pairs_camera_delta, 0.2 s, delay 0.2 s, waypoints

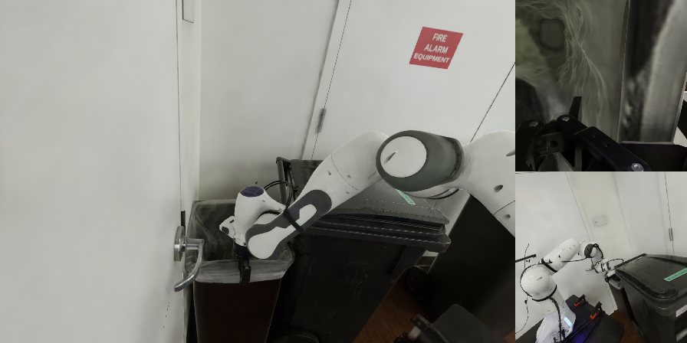R -59 358 873, -12 88 46, 20 47 -86, 86. Camera 591, 12 -88 -46

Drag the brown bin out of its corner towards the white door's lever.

position x=+1 y=-1 z=+0 rotation rx=+0.2 ry=+0.0 rz=-0.1 grip=-59
